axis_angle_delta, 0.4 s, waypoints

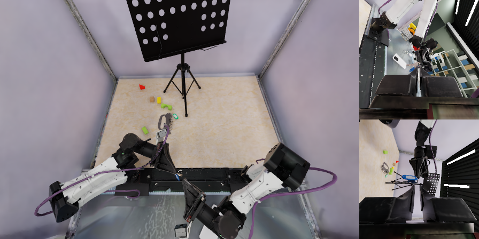R -60 22 262, 59 81 1, -19 12 98, 14. L -6 64 268, -37 -93 6, -43 23 87, 2. Camera -111 19 860, 48 3 -87, 0 -100 -4

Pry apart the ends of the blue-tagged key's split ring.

right position: 0.9 -0.1 0.0; rotation: -0.67 -0.30 -0.68 1.8; gripper: 1.3
left position: 0.3 -0.1 -0.4; rotation: 0.37 0.93 0.00 15.9; gripper: 0.0
